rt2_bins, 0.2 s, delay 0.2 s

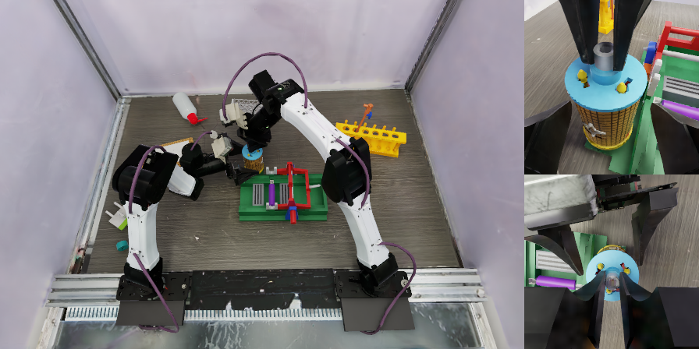R 384 30 156, -7 62 -78, 99 12 0, 15. L 379 30 85, 30 -95 -2, -95 -30 1, 87. Camera -171 -29 950, 50 2 -87, -1 -100 -3

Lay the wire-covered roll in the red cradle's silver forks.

0 128 129 130 130 128 128 255 129 128 128 128 128 128 0
